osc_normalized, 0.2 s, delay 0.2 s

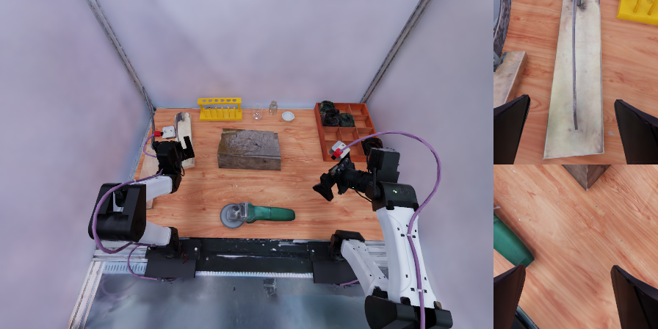R 205 -234 220, 57 59 -57, 72 -70 0, 87. L 400 336 123, 93 23 -28, 24 -97 -1, 87. Camera -116 13 857, 51 2 -86, 2 -100 -2

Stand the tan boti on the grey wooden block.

[0.000, 0.000, 0.000, 0.000, 0.000, 0.000, -1.00, -0.022, 0.183, -0.012, 0.065, -0.003, -0.052, -1.00]
